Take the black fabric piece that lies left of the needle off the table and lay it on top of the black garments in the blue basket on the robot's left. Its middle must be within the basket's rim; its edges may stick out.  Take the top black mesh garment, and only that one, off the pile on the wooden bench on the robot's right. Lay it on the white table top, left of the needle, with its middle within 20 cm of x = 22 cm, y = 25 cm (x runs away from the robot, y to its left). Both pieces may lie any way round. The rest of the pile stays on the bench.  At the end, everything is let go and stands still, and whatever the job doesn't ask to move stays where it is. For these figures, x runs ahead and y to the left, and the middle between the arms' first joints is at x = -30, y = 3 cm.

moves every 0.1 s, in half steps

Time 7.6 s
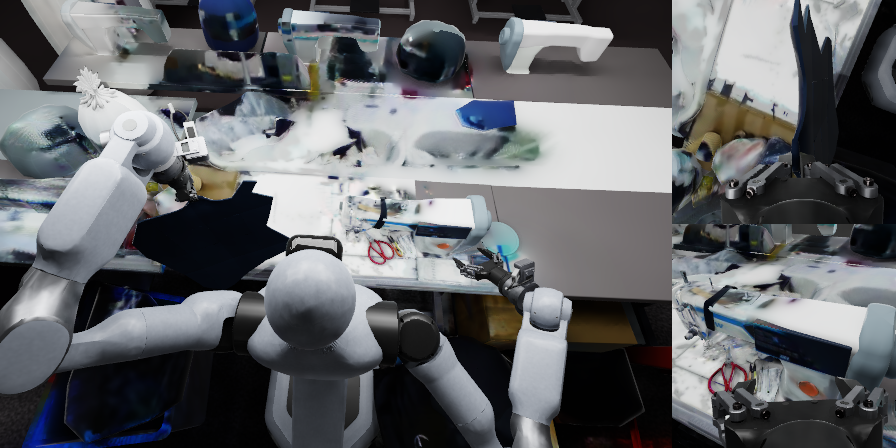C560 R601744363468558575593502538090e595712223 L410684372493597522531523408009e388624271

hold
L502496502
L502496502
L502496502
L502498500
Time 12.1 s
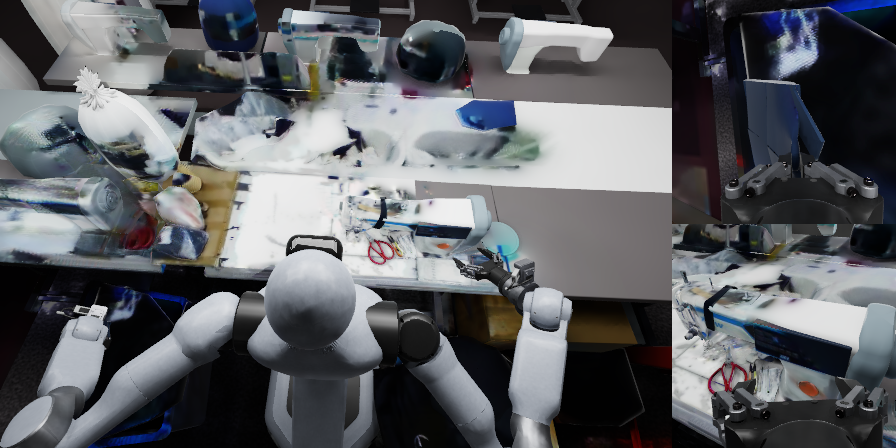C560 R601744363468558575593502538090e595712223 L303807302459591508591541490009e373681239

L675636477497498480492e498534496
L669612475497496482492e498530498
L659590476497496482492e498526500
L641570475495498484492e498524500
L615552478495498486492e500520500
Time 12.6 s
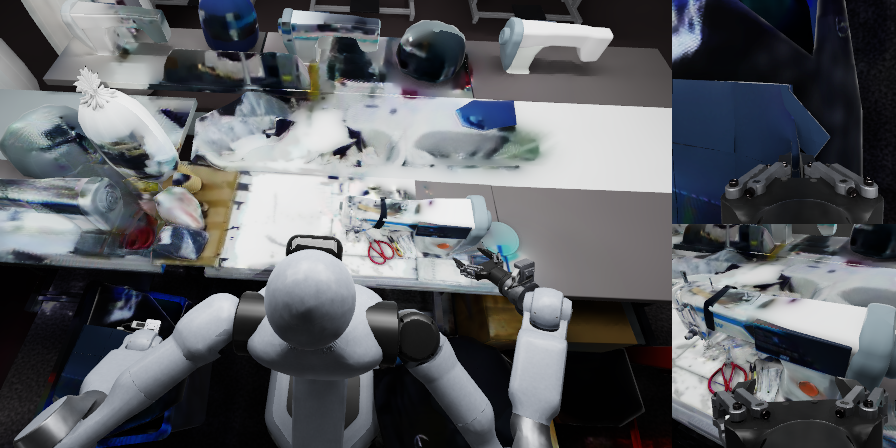C560 R601744363468558575593502538090e595712223 L337830296470595504595530493009e373688239

L587534486497498490492e500514500
L554518491498500494492e500508500
L528508497e500502500
L510502501
L506502502
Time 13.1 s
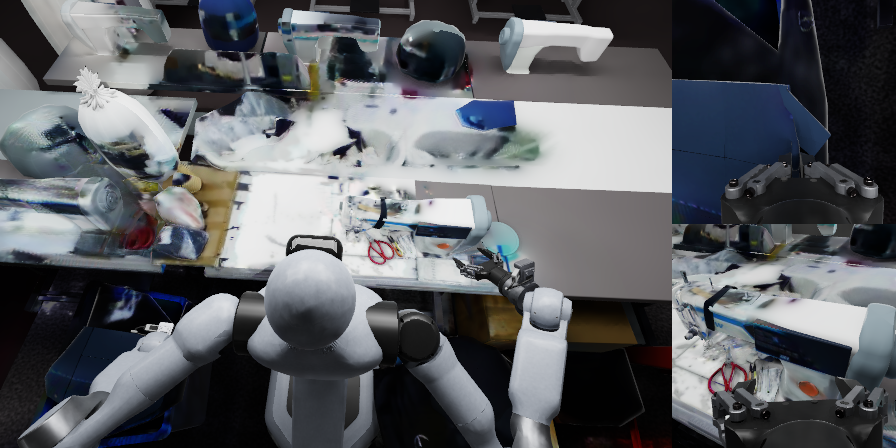C560 R601744363468558575593502538090e595712223 L349834293474597502596526493009e373690239

L506502502
L504500502
L504500502
L504500502
L502500502500500498524
L502500500500500498524
L498500500500500500518
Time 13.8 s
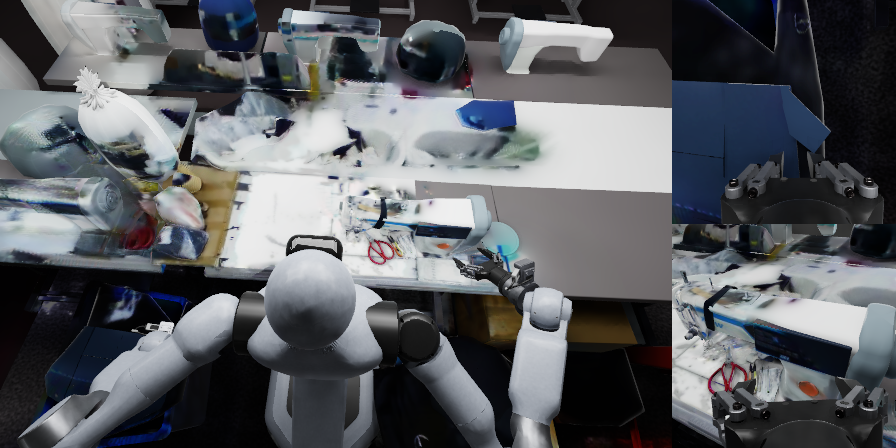C560 R601744363468558575593502538090e595712223 L350834294475597502597525493027e372690239

L498500498500500502505
hold
hold
hold
L504454500500500500518
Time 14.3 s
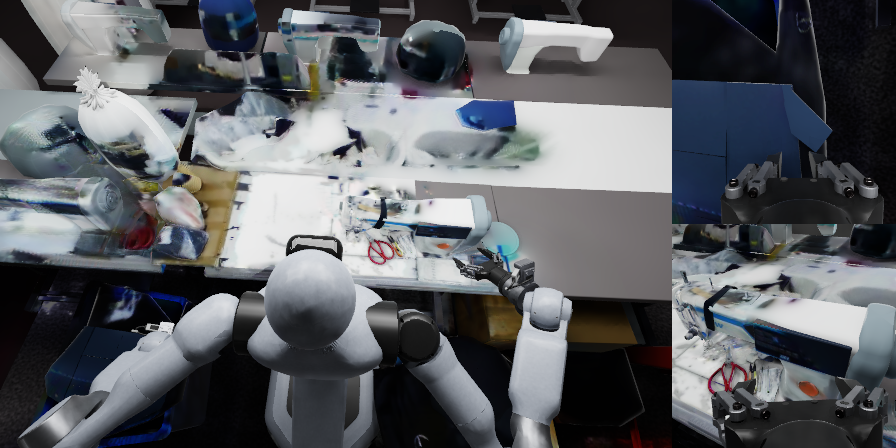C560 R601744363468558575593502538090e595712223 L349834293474597502596526493031e373690239

L508406500500500500518
L506384502502500500512e518382501
L506384502e521374513
L502382498
L504382500
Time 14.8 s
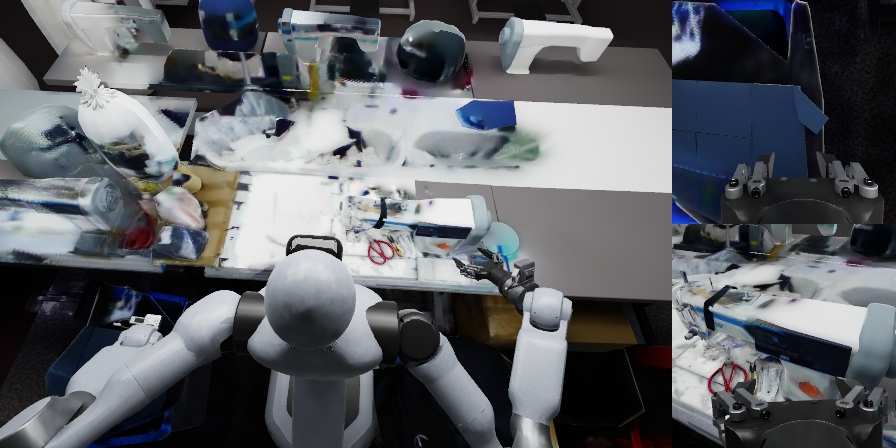C560 R601744363468558575593502538090e595712223 L352805293476597503597524494049e380664237

L500430502e527430511
L498478504e499468518
hold
hold
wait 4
R506504500e500500500
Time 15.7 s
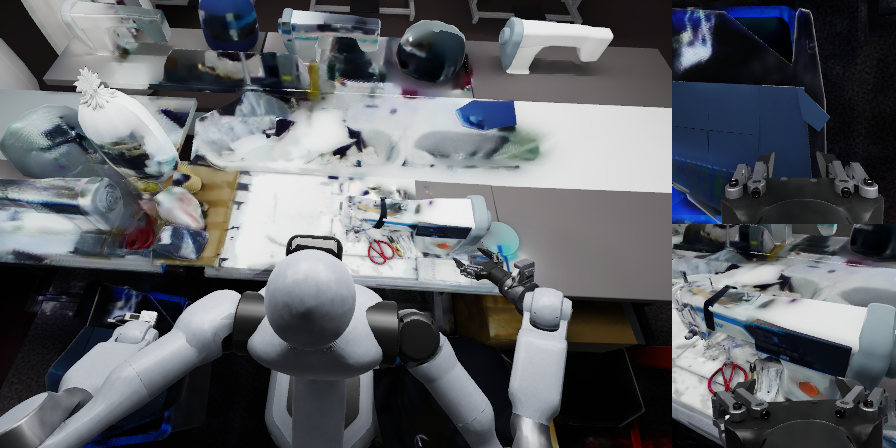C560 R601744363468558575593502538090e595712223 L352799293475597503597525493049e383656238

R524518499498504494500e500498500
R550538497497508486500e500498500
R570558494495510482500e500496500
R589576485493512478500e500496500
R605590477491512472500e500494498
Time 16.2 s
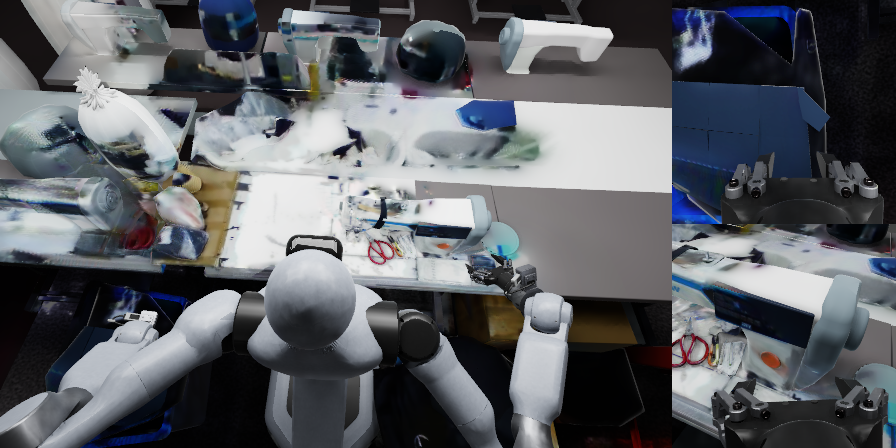C560 R618757362484565575594487531090e595712223 L352799293475597503597525493049e383656238

R616604464486512469500e502492500
R622614450484510465500e502492500
R621622436482504463500e502492500
R616628420478500461500e502492500
R609628406476496459500e502490498
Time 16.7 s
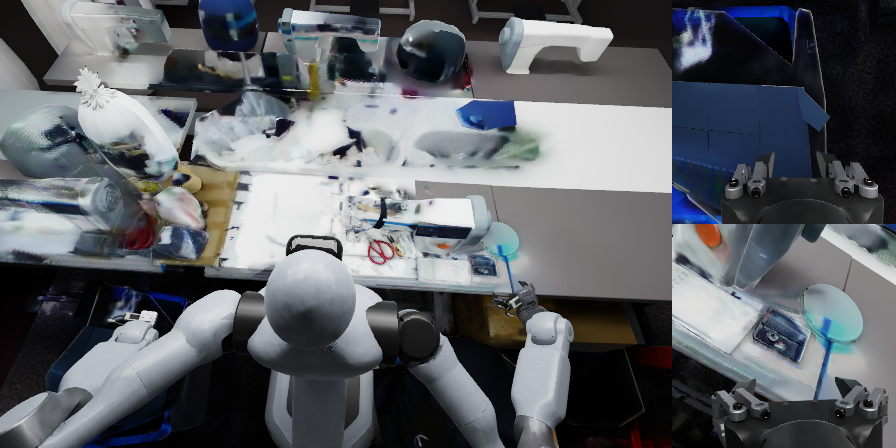C560 R650787347513576564585458532090e595710222 L352799293475597503597525493049e383656238

R593628395474490461500e502490498
R574630384470484463500e502490498
R556628375468478468500e502490500
R535624370467472474500e502490500
R517620365467466478500e502490500
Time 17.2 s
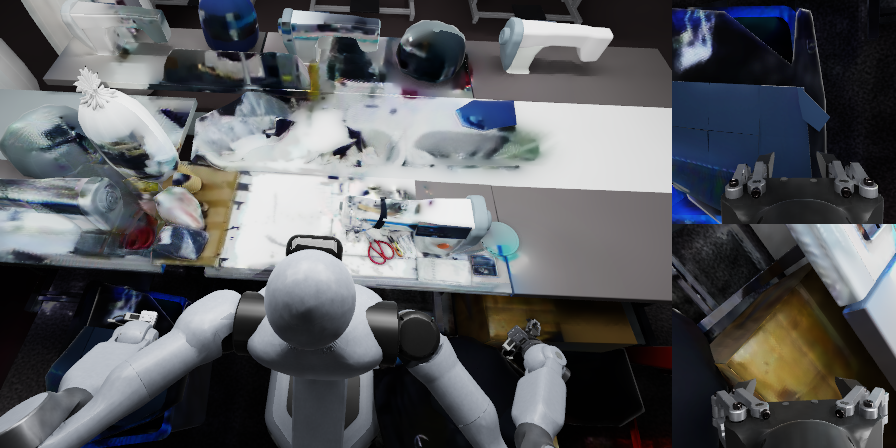C560 R666818317527583548558446561090e595708222 L352799293475597503597525493049e383656238

R497614362467462484500e502490500
R478608353465462490500e502490498
R466600352466462496500e502490500
R455590354468462502500e502492500
R447578357470464508500e502492500
